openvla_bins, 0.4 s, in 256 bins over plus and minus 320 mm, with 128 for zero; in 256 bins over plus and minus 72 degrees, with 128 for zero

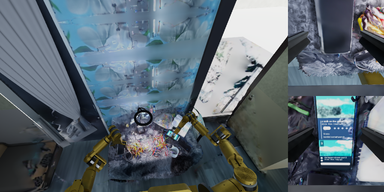R 329 438 1386, -11 63 77, 59 -58 56, 82. L -244 524 1260, 3 70 72, 100 -6 2, 88. Camera 1318, -3 -70 -71

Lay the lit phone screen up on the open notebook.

128 129 129 128 129 129 227 128 128 128 128 128 128 244
